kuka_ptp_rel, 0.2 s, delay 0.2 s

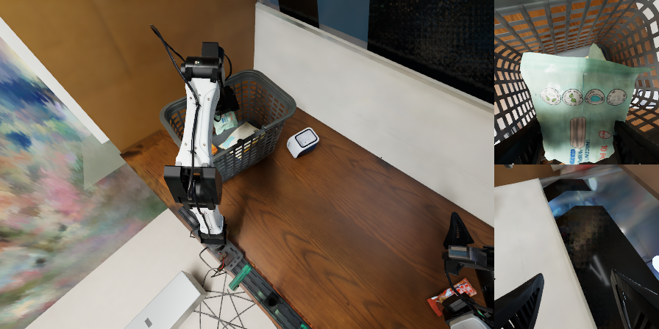R joints -14 92 48 79 -58 -47, 406 -195 365, 63 72 29, -4 -35 94, 73. L joints 41 93 111 -83 1 -24, 266 475 315, 32 27 -91, 87 -47 17, 66. Camera -44 64 819, 38 36 -85, 69 -72 0

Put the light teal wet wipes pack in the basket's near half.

R: GRIP(72.3)
L: PTP_REL {A1 0.66, A2 0.11, A3 -4.93, A4 1.74, A5 -0.46, A6 -1.69}
L: GRIP(61.2)
